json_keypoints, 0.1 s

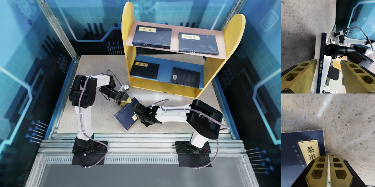R 183 3 12, 29 28 -92, -65 -64 -40, 0. L 253 81 94, -43 -86 -28, -9 -27 96, 56. Camera -113 1 849, 50 0 -86, 0 -100 -1
{"right": {"points": [148.7, -30.6, 122.3, 189.5, 9.6, 16.4, 176.5, -3.2, 8.3]}, "left": {"points": [304.5, 184.2, 127.5, 249.3, 71.1, 130.1, 256.5, 91.3, 57.5]}}

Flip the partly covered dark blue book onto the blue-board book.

{"right": {"points": [148.0, -32.2, 122.7, 188.6, 7.7, 16.6, 175.5, -5.2, 8.6]}, "left": {"points": [306.1, 183.9, 129.0, 251.4, 70.5, 132.2, 259.5, 90.3, 58.9]}}
